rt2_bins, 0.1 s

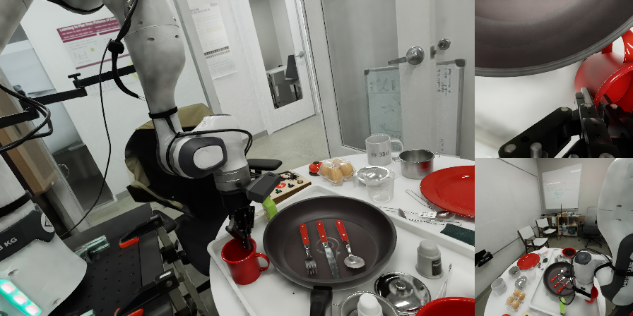R 384 66 64, -13 -11 -99, -76 -62 17, 7. Camera 240 -477 510, 31 89 -35, 87 -41 -28

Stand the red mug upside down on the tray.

0 129 129 129 128 128 115 255
